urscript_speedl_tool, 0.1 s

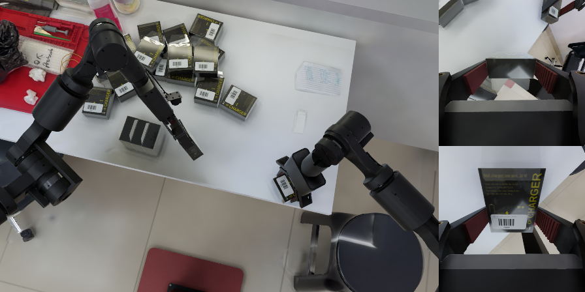R 191 1100 185, -6 100 -3, 44 0 -90, 73. L -97 992 304, 36 88 -32, 43 -46 -78, 74. Camera 1130, 0 96 27, 100 0 0

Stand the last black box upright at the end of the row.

speedl(in_tool([-0.013, -0.023, -0.047, -0.01, 0.03, -0.05]), a=5) # right
rq_move(55) # right
speedl(in_tool([-0.037, -0.016, 0.025, 0.38, -0.23, 0.62]), a=5) # left
rq_move(49) # left
